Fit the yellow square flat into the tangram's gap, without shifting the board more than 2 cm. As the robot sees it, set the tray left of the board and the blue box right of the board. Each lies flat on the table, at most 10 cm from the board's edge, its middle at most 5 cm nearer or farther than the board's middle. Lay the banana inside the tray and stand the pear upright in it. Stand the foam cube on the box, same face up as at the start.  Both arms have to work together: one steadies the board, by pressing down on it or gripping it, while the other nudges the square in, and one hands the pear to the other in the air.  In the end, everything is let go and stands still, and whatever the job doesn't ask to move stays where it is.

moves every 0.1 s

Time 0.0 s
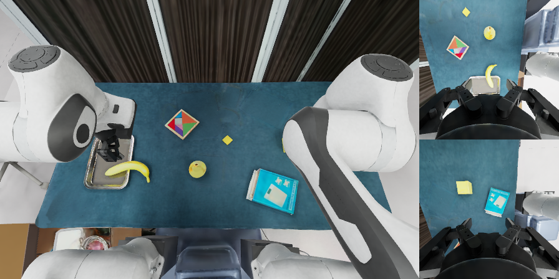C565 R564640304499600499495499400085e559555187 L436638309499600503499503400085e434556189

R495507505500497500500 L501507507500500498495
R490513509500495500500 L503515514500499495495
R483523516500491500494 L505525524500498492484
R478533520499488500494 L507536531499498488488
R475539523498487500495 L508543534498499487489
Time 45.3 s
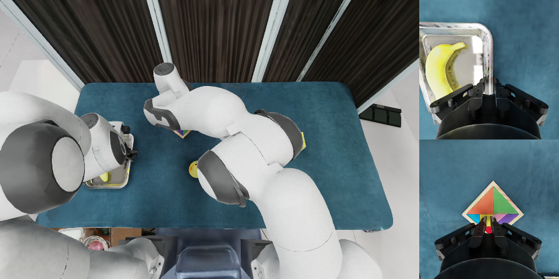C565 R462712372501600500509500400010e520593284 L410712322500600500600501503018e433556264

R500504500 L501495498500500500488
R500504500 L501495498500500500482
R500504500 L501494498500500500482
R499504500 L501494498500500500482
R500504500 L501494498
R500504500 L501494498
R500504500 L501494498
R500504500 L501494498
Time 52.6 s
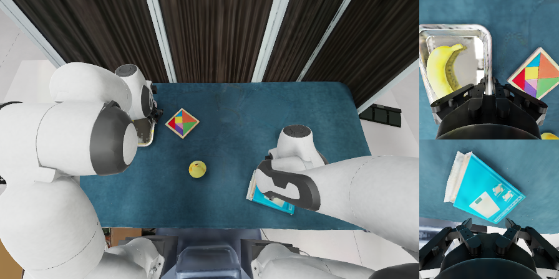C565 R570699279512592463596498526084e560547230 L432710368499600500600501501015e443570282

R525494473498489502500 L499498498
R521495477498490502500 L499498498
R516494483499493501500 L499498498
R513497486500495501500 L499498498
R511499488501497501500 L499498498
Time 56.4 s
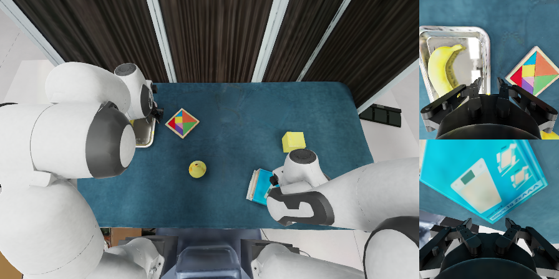C565 R577710267515592464592500539084e563548237 L433708367500600500600500500040e443569281

R493514525502503501500 L496447501
R489510534505503502500 L495442500
R483509541507503503500 L494450499
R478509544508503504500 L494460498
R475510545509503504500 L493477497
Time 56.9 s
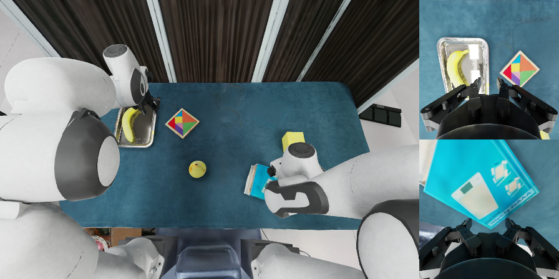C565 R574711279513595473592499539084e563549242 L433689368502600500600498500040e441561271

R473511546509502505500 L493490497
R473512545509502506500 L493498497499500503500
R473513545508503506500 L493501497499500503500
R473513546508502506500 L493500498499500503500
R474513546508502506500 L493499500499500503500
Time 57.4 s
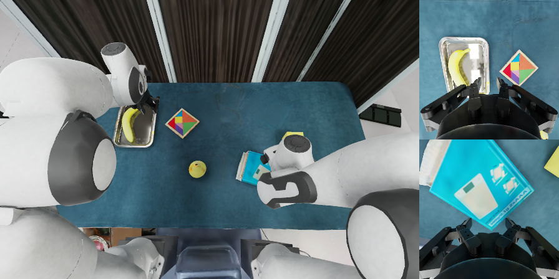C565 R566711294507599487592498538084e562551246 L433688367501600500600499500040e441560270

R473514547508501506500 L494499500
R473514546508501506500 L496499501
R473514546508501506500 L498499501
R473514546508502506500 L499499502
R473514546505502505500 L500499502
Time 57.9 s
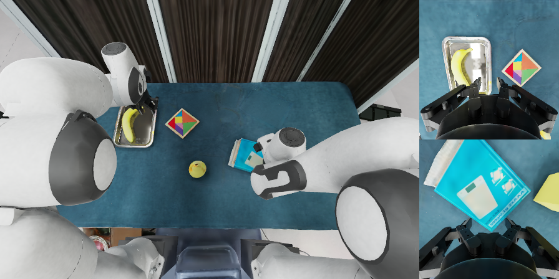C565 R559711309502600500592498539085e562553252 L431688367499600499600501500040e441560270

R473514546502502504500 L500499502
R472514547500503503500 L500499502
R471515548498503502500 L500499502
R470515547497504502500
R470515546496504502500
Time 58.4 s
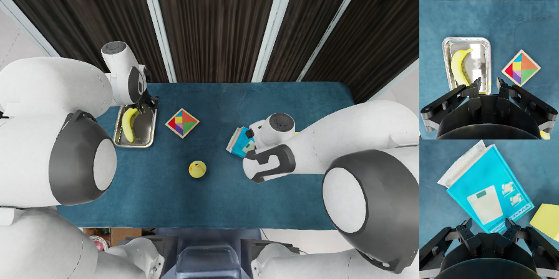C565 R551711325501600503591498540085e561556260 L431687368499600499600501500040e441560270

R470515546496504502500
R471516545496504502500
R471516545497505501500
R470516544497505501500
R470516544497505501500
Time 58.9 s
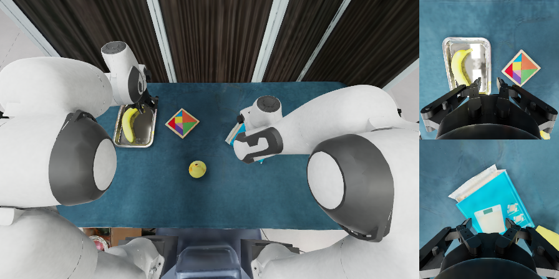C565 R543710340501600503592498540085e559561267 L431687368499600499600501500040e441560270

R471517544496504501500
R475517539496504501500
R477517534496504502500
R482517523497504502500
R486517513497505502500
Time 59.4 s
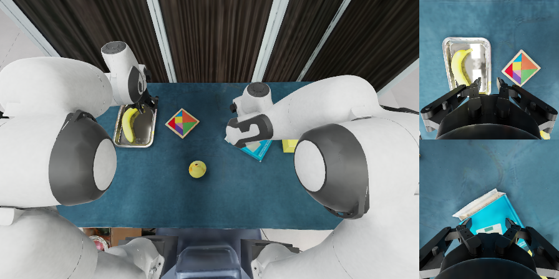C565 R538710352501600503591498541085e558565273 L431687368499600499600501500040e441560270

R491510499497505502500
R495503490497505502500
R496492486497505501500
R497483484497504501500
R497476483497504501500
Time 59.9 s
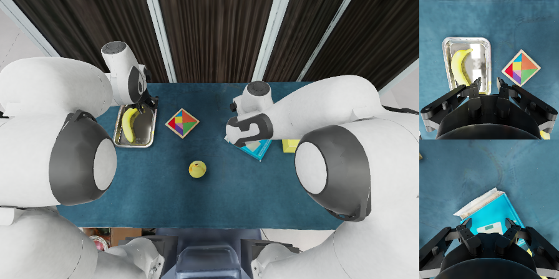C565 R538708352501600503592498540085e558564272 L431687368499600499600501500040e441560270

R498475484497504502500
R498479486497503502500
R499484487497503502500
R499490488497502502500
R498494489497502502500
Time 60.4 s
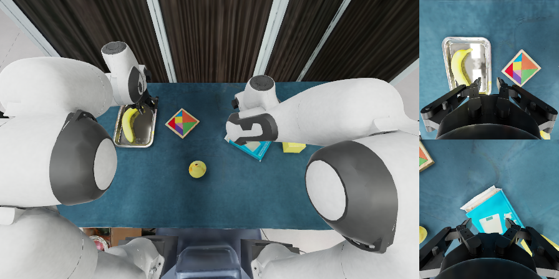C565 R539700349501600503593498538085e558559264 L431688367499600499600501500040e441560270

R497495490497501502500
R497495491497501502500
R497494491497501502500
R497496492497502502500
R496498493497502502500
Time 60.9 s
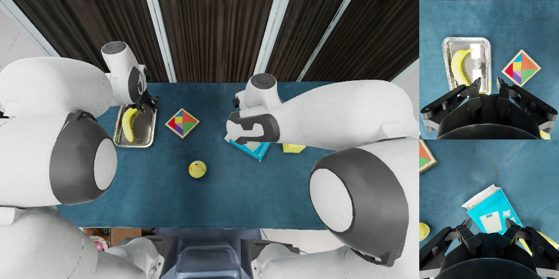C565 R539697348502600502592498538085e558557262 L431688368499600499600501500040e441560270

R496501493497502502500
R495503493497501503500
R495504494497501503500
R496504494498501502500
R497503496
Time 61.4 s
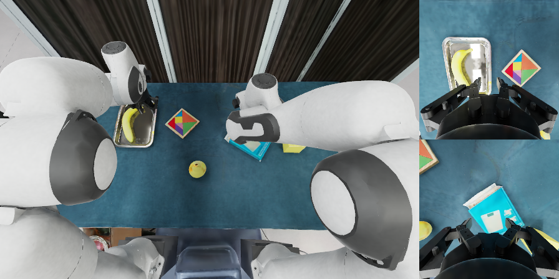C565 R539697347500600501593499538085e558557261 L431688368499600499600501500040e441560270

R498502498
R498501499
hold
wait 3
R507500493500502500500
R513500485500503500500
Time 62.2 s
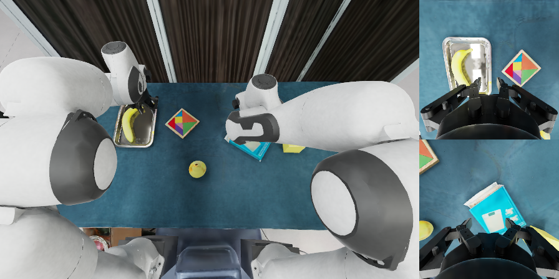C565 R539697346500600500593500536085e558557261 L431688368499600499600501500040e441560270

R522499474500505500500
R528496466500506500500
R530493464502506500500
R530494464503505500500
R527496468504505500500
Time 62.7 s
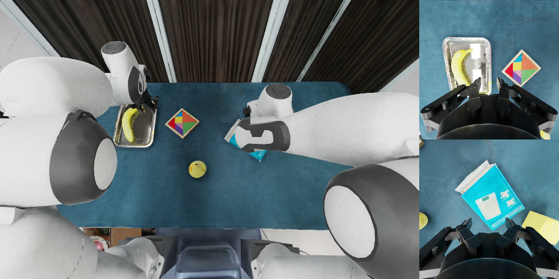C565 R548698334499600497596502530085e560554255 L431688368499600499600501500040e441560270

R523498472503504499500
R519499478503504499500
R515499483503503500500
R511499490503502500500
R508502495503501500500
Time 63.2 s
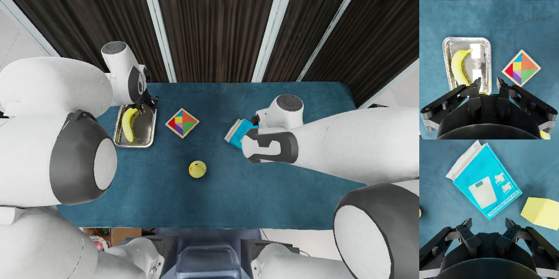C565 R554698326499600497597501526085e560552249 L431688368499600499600501500040e441560270

R507504498504501500500
R505506499504501500500
R505508499503501500500
R505509499
R505510500
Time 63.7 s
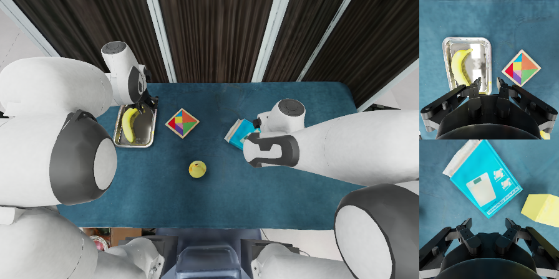C565 R555700324499600498597501525085e560551249 L431688368499600499600501500040e441560270

R505509502
R504508504
R503507505
R503506506
R502506506
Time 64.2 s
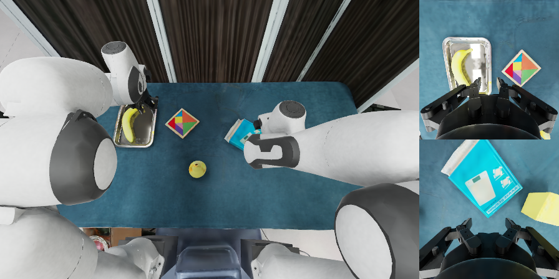C565 R555700324499600499597501524085e560552249 L431688368499600499600501500040e441560270

R502506506
R502506504
R501505503
R500503502
hold
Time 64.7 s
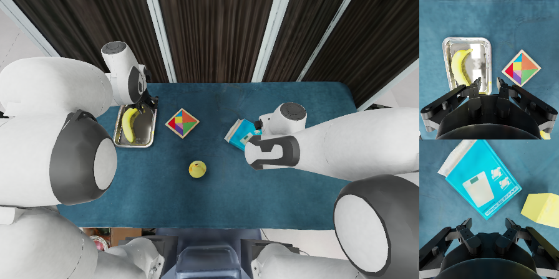C565 R556702324499600500597501524085e561552251 L431688368499600499600501500040e441560270

R499499502
R499498502
R499498502
R499498501
hold
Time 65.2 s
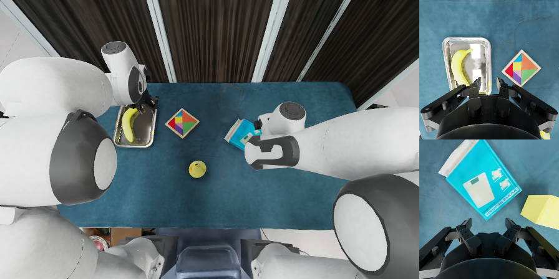C565 R556702325499600500597501525085e561552251 L431688368499600499600501500040e441560270

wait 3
R500507499
R500514499
R499525499
R499534499
R497537502
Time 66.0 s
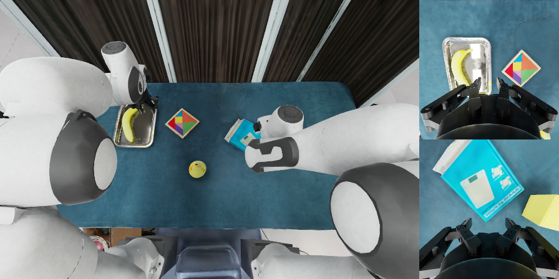C565 R556707325500600500597500525085e561554255 L431688368499600499600501500040e441560270

R496536505
R495526512
R493516519
R488508525
R483503529
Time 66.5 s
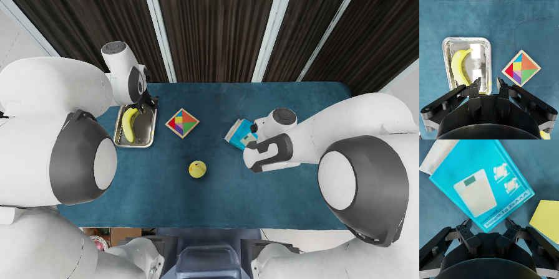C565 R554714329499600500597501525085e562559265 L431688368499600499600501500040e441560270

R477502532
R473502534
R471503535
R470504537
R470505537
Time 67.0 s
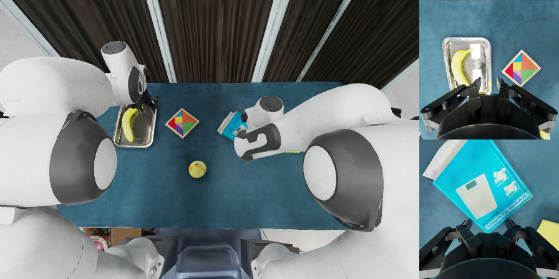C565 R545713341499600502597500525085e559562269 L431688368499600499600501500040e441560270

R470506537
R473506532
R477505528
R484505518
R491504510
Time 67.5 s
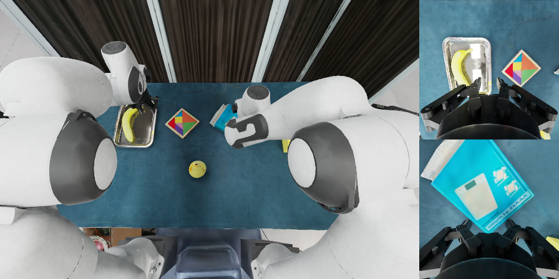C565 R537714351500600501597500525085e556567275 L431688368499600499600501500040e441560270

R497496497
R500487487
R502468482
R503450477
R503443476
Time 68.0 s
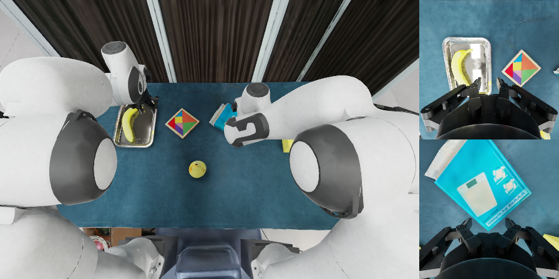C565 R537710350500600501597499526085e556565272 L431688368499600499600501500040e441560270

R503442476
R502458478
R501475481
R500490484
R500498487498500502500
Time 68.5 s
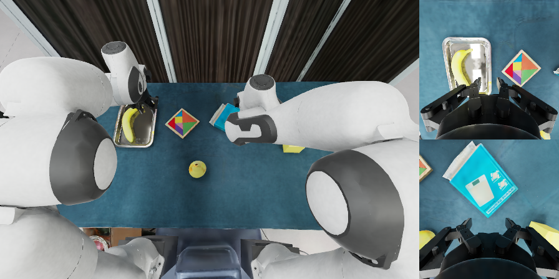C565 R538697347502600502597498524085e557557261 L431688368499600499600501500040e441560270

R499499489498500503500
R499498492
R500496496
R501495498
R500495499
